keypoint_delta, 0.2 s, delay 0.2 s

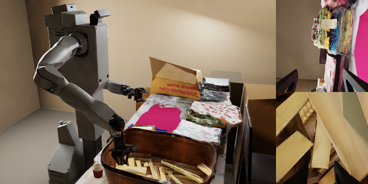R -79 817 1147, 16 95 -25, -59 -12 -80, 38. L 59 739 1914, 73 2 -68, -8 99 -6, 67. Camera 961, 0 34 94, 100 0 0

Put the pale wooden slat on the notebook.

R500500500493500492505502509 L502499500499503500500494500
